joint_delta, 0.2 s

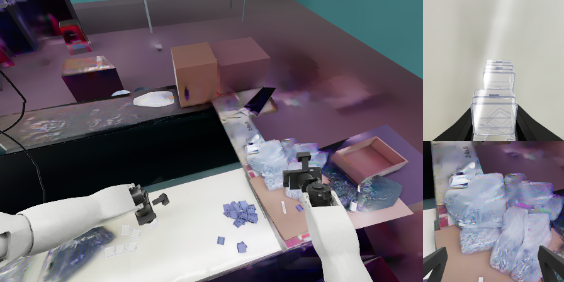R joints 6 -8 0 98 1 -40 0, 597 -281 260, 79 -7 -60, 2 -99 14, 89. L joints 48 50 -97 -76 36 42 22, 474 328 80, 0 0 -100, -86 -51 0, 37. Torso joints -30. Base. Camera 161 59 980, 63 0 -77, 0 -100 0

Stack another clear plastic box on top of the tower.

L487501524497468500515496
